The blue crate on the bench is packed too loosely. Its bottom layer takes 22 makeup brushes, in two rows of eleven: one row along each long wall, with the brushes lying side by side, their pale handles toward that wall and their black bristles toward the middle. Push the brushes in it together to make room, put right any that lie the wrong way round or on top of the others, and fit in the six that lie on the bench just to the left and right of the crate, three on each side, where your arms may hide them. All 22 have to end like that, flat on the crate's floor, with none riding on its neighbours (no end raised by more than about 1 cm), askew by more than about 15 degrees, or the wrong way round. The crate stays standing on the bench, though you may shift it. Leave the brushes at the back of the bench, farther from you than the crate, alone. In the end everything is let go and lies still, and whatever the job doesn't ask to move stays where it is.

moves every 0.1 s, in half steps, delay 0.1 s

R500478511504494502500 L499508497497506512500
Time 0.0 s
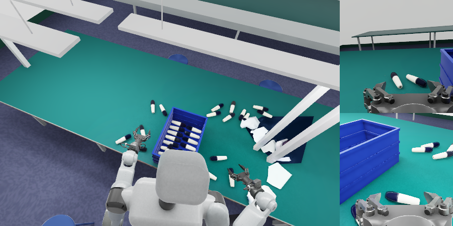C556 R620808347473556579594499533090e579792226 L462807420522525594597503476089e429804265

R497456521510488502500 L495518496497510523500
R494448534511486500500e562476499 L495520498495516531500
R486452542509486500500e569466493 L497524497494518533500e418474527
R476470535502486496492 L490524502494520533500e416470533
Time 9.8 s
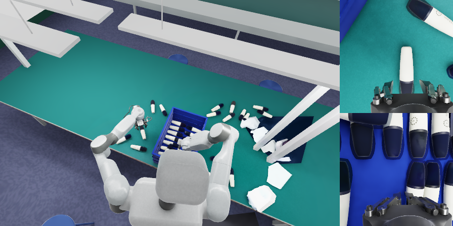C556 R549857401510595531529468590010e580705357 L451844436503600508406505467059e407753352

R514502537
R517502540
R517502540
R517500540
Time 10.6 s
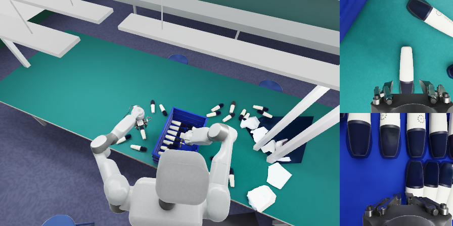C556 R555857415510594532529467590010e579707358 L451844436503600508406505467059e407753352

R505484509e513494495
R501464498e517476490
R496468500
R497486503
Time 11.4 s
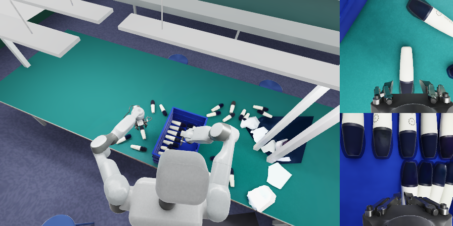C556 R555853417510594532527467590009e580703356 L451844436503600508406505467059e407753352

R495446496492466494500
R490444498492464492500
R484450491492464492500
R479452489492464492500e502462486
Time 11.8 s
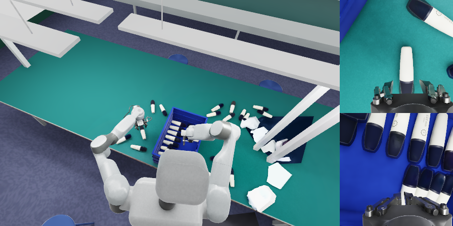C556 R553844415507596527504472596009e578694354 L451844436503600508406505467059e407753352

R471462481492464492500e510474487
R462468477493466497500
R457478473493464497508
R458482475493464495508e502490495
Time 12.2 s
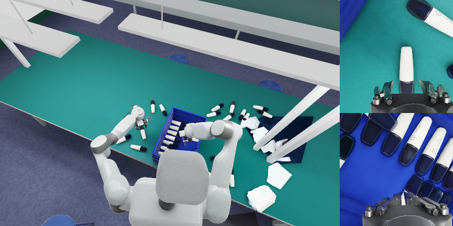C556 R547837411504597523478478595010e578688352 L451844436503600508406505467059e407753352

R458490471492464494510e513504499
R452494470492464499506
R453500468492464499508
R456500470493464497506e505510504
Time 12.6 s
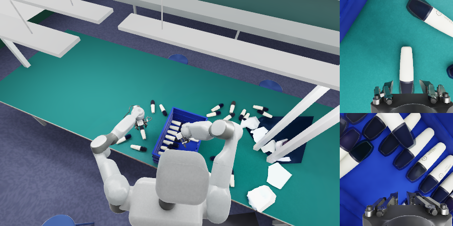C556 R538835405501598519453484587021e577687352 L451844436503600508406505467059e407753352

R456500470495462498508e515518505
R451504467493464501506
R454504465492464499508
R455502469495464498506e504518506
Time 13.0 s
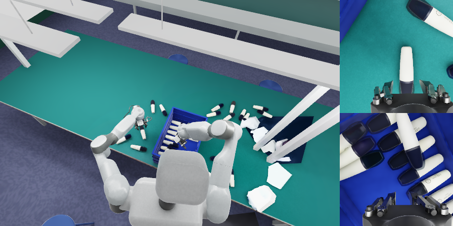C556 R530835400499599514432489572030e577688352 L451844436503600508406505467059e407753352

R454502471496462498508e516526507
R450504465493464501505
R453504464495478502509
R456504470497490501507e508528508
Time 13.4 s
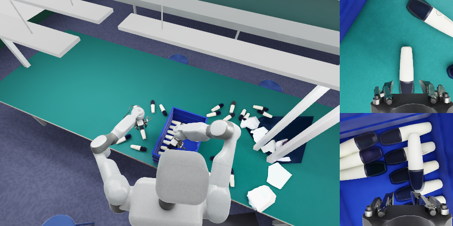C556 R521835394497599511416491553038e577691354 L451844436503600508406505467059e407753352

R462504472498496499505e518536510
R474504480
R479504484499498502506
R482502486500498500506e514524504
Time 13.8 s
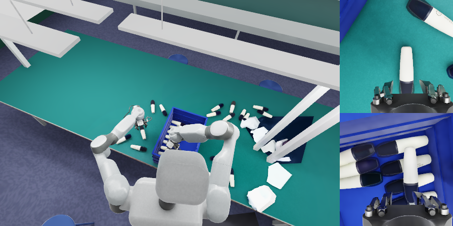C556 R515835390497599510414492551045e578695355 L451844436503600508406505467059e407753352

R480502485e517530505
R479504484
R485504489
R489502491
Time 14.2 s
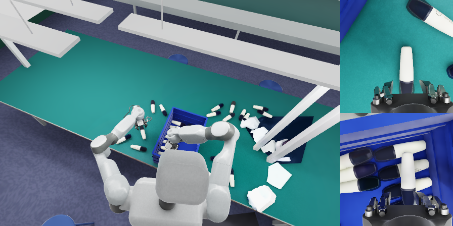C556 R512835388497599510414492551049e580699356 L451844436503600508406505467059e407753352

R490502489e516524503
R490502489e521530503
R488504488
R491502492
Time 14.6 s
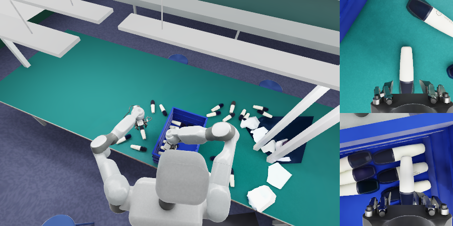C556 R510836387497599510414492550049e581702356 L451844436503600508406505467059e407753352

R495502496
R497502497e509510500
R499500497e509510500
hold
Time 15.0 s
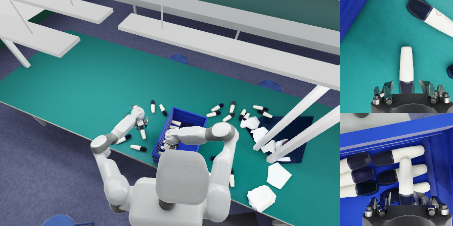C556 R509836386497599510414492550049e581704356 L451844436503600508406505467059e407753352

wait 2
R498504499
R496510500
R484526506
R476538514502498501500e491552511
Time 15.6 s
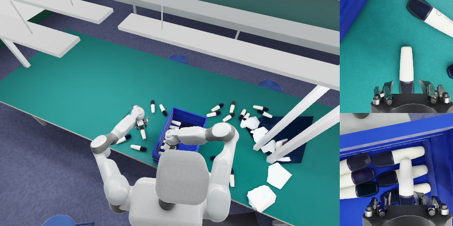C556 R509837386496599510414492550049e581706357 L451844436503600508406505467059e407753352

R481550509e498564510
R488556497
R497546497
R498532499
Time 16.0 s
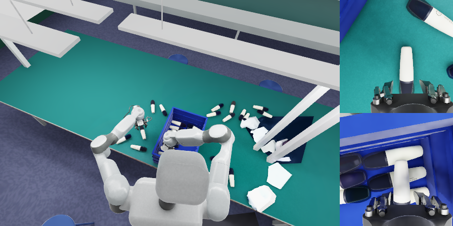C556 R506846387496599510414491549049e580715358 L451844436503600508406505467059e407753352

R501516503500500500470e512530499
R502508501500500500470e517528496
R500502500499502502478
R500500500499502502487
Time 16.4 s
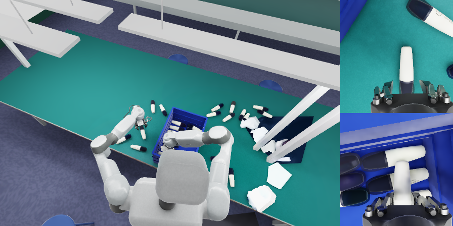C556 R506849388496599510413491549034e581719359 L451844436503600508406505467059e407753352

R500490500500500500487
R500482500500500500487
R505464498e526496492
R512450499e536490487
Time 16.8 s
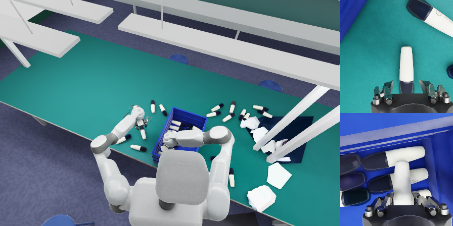C556 R506847387496599510413492549034e582719358 L451844436503600508406505467059e407753352

R517458505501486498490
R520470513502470496490
R526482520502464495490
R532490523502464495490
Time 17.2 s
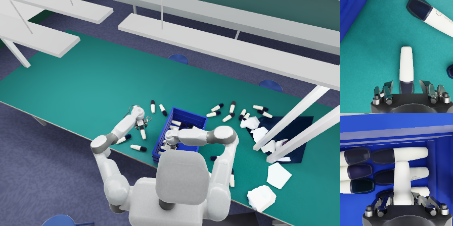C556 R509840387496599509407493536034e586715357 L451844436503600508406505467059e407753352

R533494525502464495490e516494494
R534494526502464495490e516498494
R531496524502464495490
R529496524502464495490
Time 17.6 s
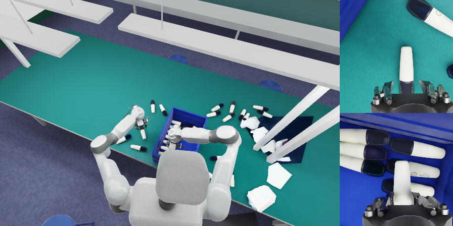C556 R515839391497600509400496509034e589713355 L451844436503600508406505467059e407753352

R531496524501466494490
R533496525501466494490
R533496525502464495490e513498495
R533496525502464495490e513496495
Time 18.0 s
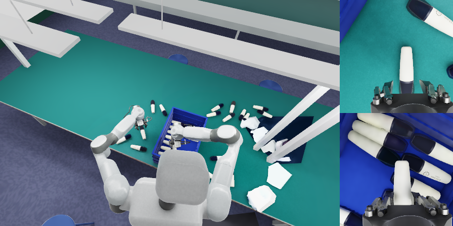C556 R520839394499600508402500482034e589711355 L451844436503600508406505467059e407753352

R529498524502464496490
R532500523501464494490
R533498523501466494490
R531498524500464496490e489474500
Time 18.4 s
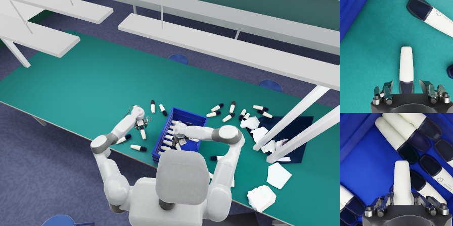C556 R526839398500600508411504455034e591710354 L451844436503600508406505467059e407753352

R531500524500464496490e482464501
R536498527501464492490
R533498523501464492490
R533498523501462492490
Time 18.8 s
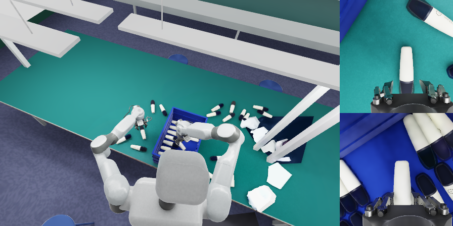C556 R531840401500600507426505433034e588705354 L451844436503600508406505467059e407753352

R533498525501462494490
R533500525501464494490e463468504
R533502523501464494490e455464504
R535500524501462492490
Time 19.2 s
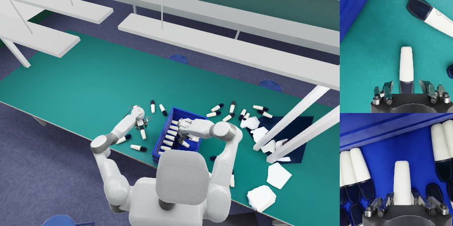C556 R536840405501600507447507416034e583700355 L451844436503600508406505467059e407753352

R538502528501470494490
R540504528502478496490
R531502524502486496490
R525502518e493498501
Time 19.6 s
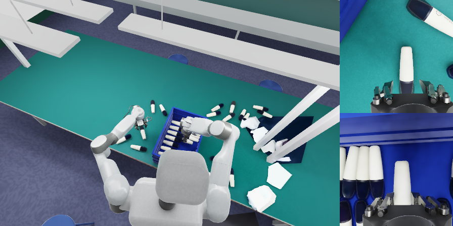C556 R543841409503600508465508407034e578697355 L451844436503600508406505467059e407753352

R519504517
R521504516
R517504512
R513504510
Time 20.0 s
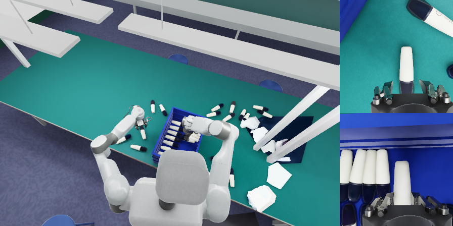C556 R547842412503600508467509406034e578698356 L451844436503600508406505467059e407753352

R511504509
R512502507
R512502507
R512504507
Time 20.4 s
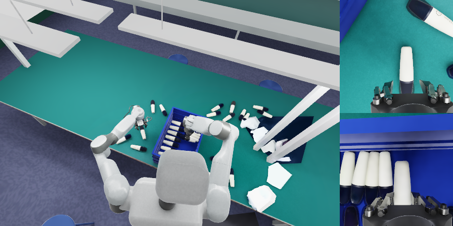C556 R548842413504600508467509406034e578698356 L451844436503600508406505467059e407753352

R510502507
R505502502
R503500503
hold
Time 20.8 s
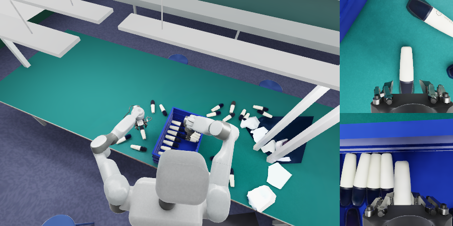C556 R550843414504600508467509406034e578699356 L451844436503600508406505467059e407753352

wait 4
R507504499 L500526496500504500500
R513510495 L501552492500508500500
R522524490500502500490 L499568487
R526536485 L500566491
R520548485 L497548497e512498507
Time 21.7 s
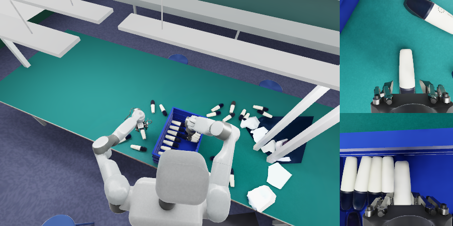C556 R553845414503600509466509406034e580700356 L451854436503600509405506471059e409756352

R511554490 L497536497e507490510
R504548495 L492514503502500501461
R501540498 L497504503500500500461
R497522501502500501514e508522501 L499500502500500500472
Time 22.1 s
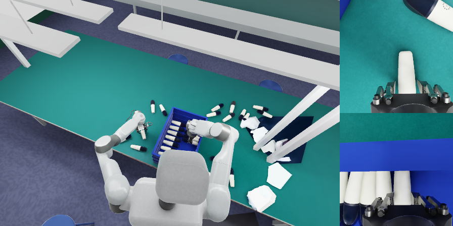C556 R555854412503600508466509407034e581706357 L451860435503600508405506471041e410756353

R498510499502500501510e512512499 L497498501500500500488
R498500499500502500508 L500484500500500500488e492474508
R499498502 L500470500500500500488e488466508
R499484502 L498444505
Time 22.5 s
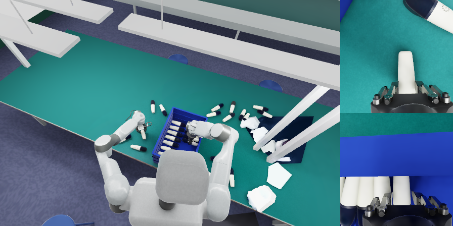C556 R555856412503600508465509407042e582708357 L451858435504600508405506470033e409753353

R498472504 L499430502
R497468503 L503432503
R487456505 L505416504
R475442507 L502398501
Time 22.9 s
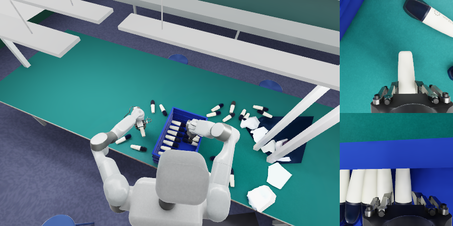C556 R555853412504600509465510407043e582706357 L451847435503600508405505470033e406748354

R470450513501500503487 L504410506e479448502
R471468511501498503487 L507442505e489458504
R479484504500500500491 L499470497
R482486505 L496478498
